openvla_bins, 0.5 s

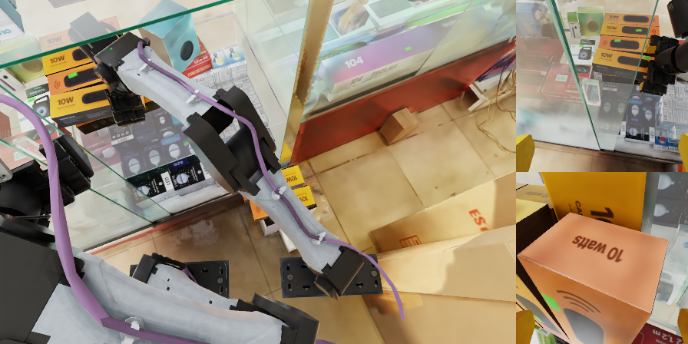R -324 -178 677, -47 3 88, 28 95 11, 92. L -300 -8 364, -45 -48 75, 86 -47 21, 93. Camera 1137, 1 -35 -94

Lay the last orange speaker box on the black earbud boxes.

127 130 127 128 127 128 255 128 128 128 128 128 128 255
